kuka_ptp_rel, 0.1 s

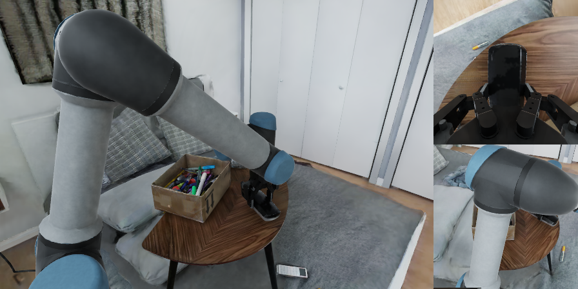R joints -201 -69 111 -132 -90 98, 553 -70 48, -1 0 -100, -87 49 1, 62. Camera -48 -365 599, 71 55 -45, 59 -81 -6

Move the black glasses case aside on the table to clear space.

PTP_REL {A1 -0.55, A2 -2.17, A3 3.13, A4 -0.97, A5 0.00, A6 -0.55}
GRIP(22.5)
